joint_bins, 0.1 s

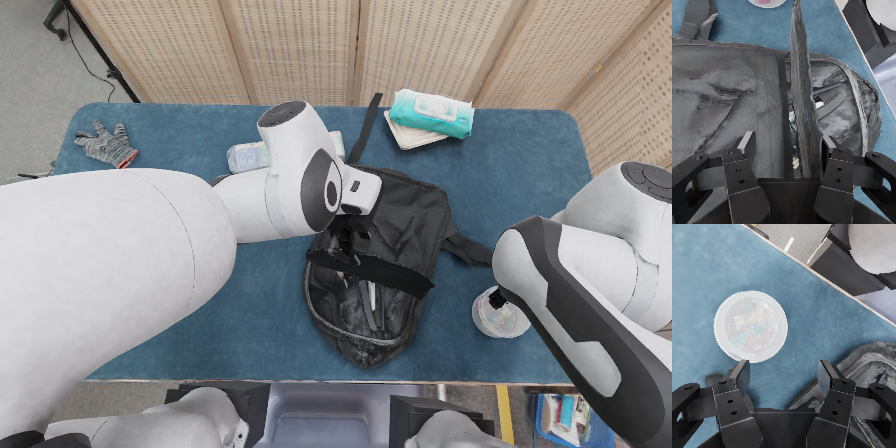R joints -9 -29 -2 -163 -2 124 90, 286 -308 186, -18 3 -98, -56 82 13, 60. L joints 9 -2 -38 -143 -40 133 62, 358 -30 161, -23 -39 -89, -95 29 12, 52. Camera 135 1 841, 36 2 -93, 9 -100 1

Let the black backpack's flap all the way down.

127 130 125 132 126 129 121 179 124 120 126 121 124 134 125 155
